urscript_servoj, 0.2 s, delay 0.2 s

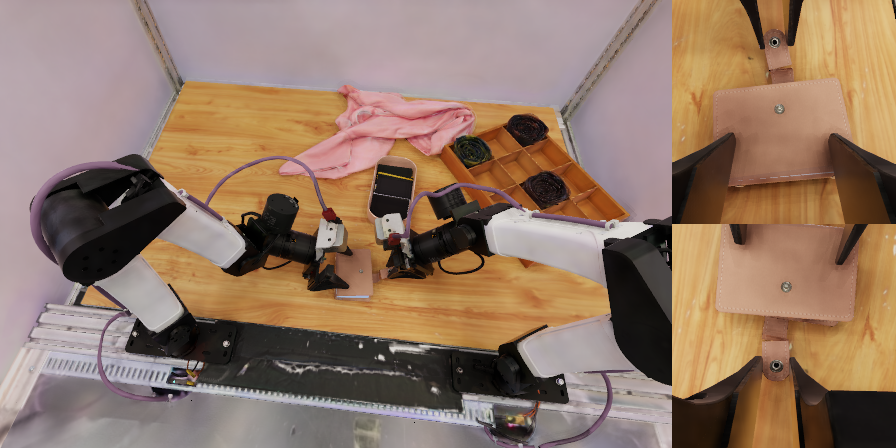R joints 31 84 36 -20 -45 -62, 177 -84 43, -14 75 -65, 98 19 1, 21. L joints -42 95 21 43 44 23, 172 6 43, 0 -93 -36, -100 1 0, 70. Camera -116 -3 714, 50 5 -86, 11 -99 0
servoj([0.5335, 1.4720, 0.6233, -0.3446, -0.7935, -1.0801]) # right
rq_move(194) # right
servoj([-0.7280, 1.6548, 0.3650, 0.7493, 0.7695, 0.4045]) # left
rq_move(54) # left

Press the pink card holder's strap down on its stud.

servoj([0.5793, 1.4251, 0.6293, -0.3153, -0.7467, -0.9226]) # right
rq_move(205) # right
servoj([-0.7398, 1.6681, 0.3691, 0.7006, 0.7365, 0.4191]) # left
rq_move(53) # left
